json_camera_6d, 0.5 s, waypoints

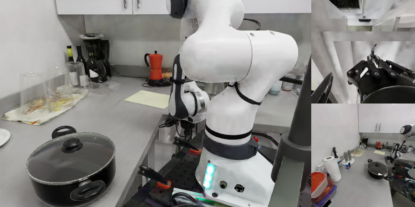R 169 215 1083, 9 93 37, 24 -38 89, 18. Camera 491, 0 -92 -38
{"arm": {"position": [0.169, 0.215, 1.083], "rotation": [-0.967, -0.006, 0.256, 0.239, -0.378, 0.894], "gripper": 0.018}}

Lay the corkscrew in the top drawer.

{"arm": {"position": [0.168, 0.243, 1.095], "rotation": [-0.966, -0.008, 0.258, 0.242, -0.376, 0.894], "gripper": 0.003}}
